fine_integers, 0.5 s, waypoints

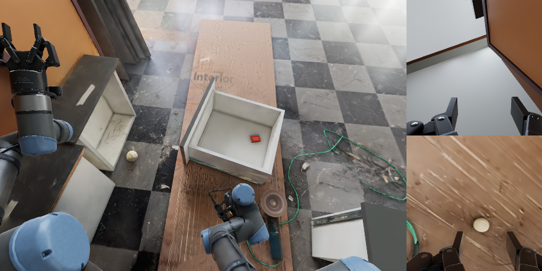R 447 -194 66, 0 0 -100, 76 65 0, 50. L 695 437 779, 82 18 55, -31 94 16, 61. Camera 256 -72 1091, 49 5 -87, 11 -99 0
44664,-19351,6580,-13183,-28492,-18,5041,69479,43741,77918,-134,9989,3748,6063

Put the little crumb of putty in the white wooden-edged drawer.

44429,-19406,6184,-20275,-23983,-14,5005,69472,43737,77933,-143,9985,3759,6022
